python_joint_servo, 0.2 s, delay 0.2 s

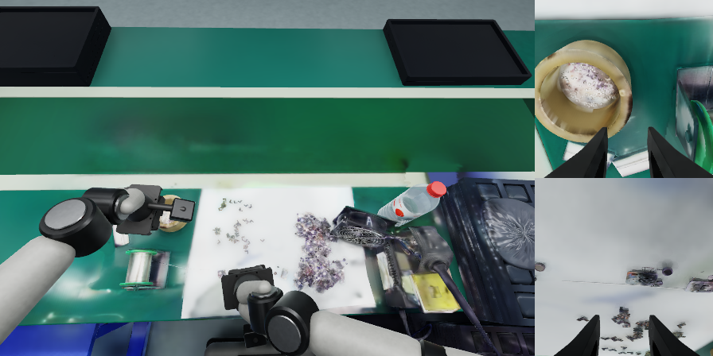R joints -61 24 -85 -96 -62 -15 -57, 418 33 52, 36 5 -93, -14 99 0, 31. L joints -60 38 -62 -70 -11 17 -71, 537 247 101, 0 0 -100, -100 7 0, 26. Camera 377 3 666, 43 -3 -90, -2 -100 2
right.servo_j([-1.063, 0.424, -1.489, -1.679, -1.081, -0.257, -1.002])
right.gripper.move(0.031)
left.servo_j([-1.047, 0.656, -1.085, -1.223, -0.193, 0.291, -1.243])
left.gripper.move(0.026)

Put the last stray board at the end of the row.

right.servo_j([-1.143, 0.530, -1.462, -1.615, -1.075, -0.517, -0.848])
right.gripper.move(0.027)
left.gripper.move(0.025)
